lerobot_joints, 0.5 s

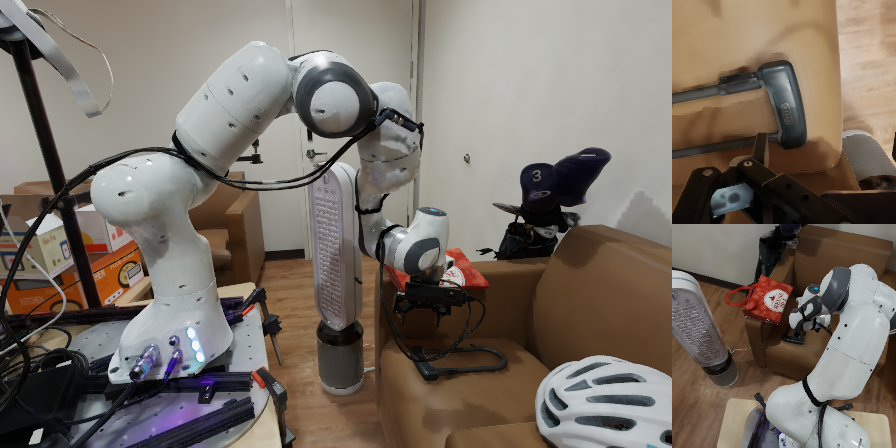R joints -25 50 22 -117 -34 163 -44, 554 42 -33, 2 13 -99, -92 39 3, 88. Camera 115 -637 517, 28 91 -30, 95 -31 -4
{"j1.pos": -24.7, "j2.pos": 50.3, "j3.pos": 22.2, "j4.pos": -117.1, "j5.pos": -34.2, "j6.pos": 162.6, "j7.pos": -44.3, "grip.pos": 100}

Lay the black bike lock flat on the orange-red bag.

{"j1.pos": -24.0, "j2.pos": 71.0, "j3.pos": 23.2, "j4.pos": -98.6, "j5.pos": -38.1, "j6.pos": 164.2, "j7.pos": -56.5, "grip.pos": 100}
